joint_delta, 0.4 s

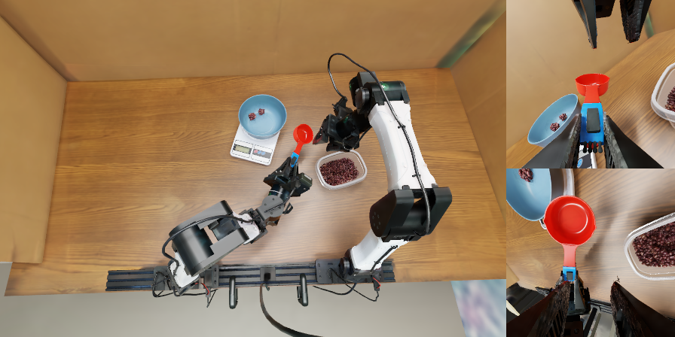R joints 1 107 103 -88 -26 15, 349 -173 210, 0 42 -91, -25 -88 -41, 39. L joints -58 113 36 75 -33 32, 314 -88 156, 90 -43 -3, -38 -76 -52, 20. Camera 31 26 908, 34 0 -94, -4 -100 -2

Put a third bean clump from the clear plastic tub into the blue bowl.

R474450354569658294501 L480348388478441500488
